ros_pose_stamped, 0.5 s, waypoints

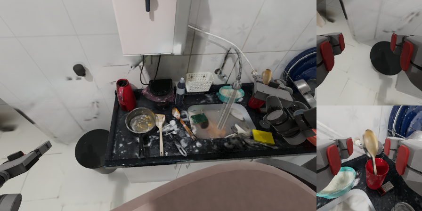R 415 -869 246, 56 -77 -31, -81 -59 -1, 77. L 613 425 85, 73 3 -68, 3 -100 0, 106. Base. Head -24 52. Camera 71 -30 833, 57 -25 -78, -41 -91 0
right_pose: {position: {x: 0.4154, y: -0.8693, z: 0.2457}, orientation: {x: 0.721, y: -0.371, z: 0.523, w: 0.264}}
right_gripper: {position: 0.0767}
left_pose: {position: {x: 0.6132, y: 0.4246, z: 0.0854}, orientation: {x: -0.916, y: -0.015, z: -0.401, w: 0.008}}
left_gripper: {position: 0.1060}
base: {forward: 0.0000, left: 0.0000, turn_left: 0.000}
head: {pan: -0.419, tilt: 0.902}

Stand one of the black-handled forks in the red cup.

right_pose: {position: {x: 0.3454, y: -0.7122, z: 0.1870}, orientation: {x: 0.740, y: -0.492, z: 0.406, w: 0.214}}
right_gripper: {position: 0.0773}
left_pose: {position: {x: 0.6134, y: 0.4244, z: 0.0854}, orientation: {x: -0.916, y: -0.014, z: -0.401, w: 0.007}}
head: {pan: -0.419, tilt: 0.901}
